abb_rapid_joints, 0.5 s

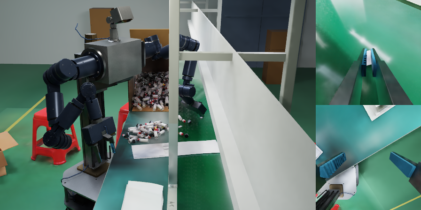R joints 120 -67 61 132 35 -128 -131, 304 -427 106, 28 1 -96, 1 -100 -1, 91. L joints -25 108 -121 104 -106 -66 8, 342 453 18, 18 66 -73, 96 -28 -1, 8. Camera 1254 -1414 842, -53 78 -34, 83 56 0
T_ROB_R: MoveAbsJ [119.7,-67.3,60.6,132.4,34.6,-127.8,-131.4], vmax, fine, tool0;
T_ROB_R: g_MoveTo 91.5;
T_ROB_L: MoveAbsJ [-25.1,107.8,-120.5,103.9,-105.5,-66.0,8.4], vmax, fine, tool0;
T_ROB_L: g_MoveTo 8.3;

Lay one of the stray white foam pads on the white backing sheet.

T_ROB_R: MoveAbsJ [119.9,-67.1,61.0,132.2,34.9,-127.9,-131.6], vmax, fine, tool0;
T_ROB_L: MoveAbsJ [-35.8,109.9,-129.2,100.0,-116.9,-73.8,17.3], vmax, fine, tool0;
T_ROB_L: g_MoveTo 4.0;
